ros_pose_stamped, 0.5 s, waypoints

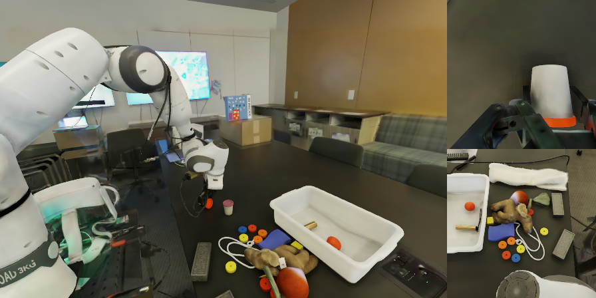R 495 337 23, -16 32 -93, 86 51 2, 42. Camera 277 -432 553, 38 88 -30, 91 -41 -5
pose: {position: {x: 0.4948, y: 0.3369, z: 0.0231}, orientation: {x: -0.486, y: -0.855, z: -0.100, w: 0.151}}
gripper: {position: 0.0424}

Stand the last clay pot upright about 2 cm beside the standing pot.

pose: {position: {x: 0.4922, y: 0.3276, z: 0.0621}, orientation: {x: -0.495, y: -0.868, z: -0.028, w: 0.036}}
gripper: {position: 0.0019}
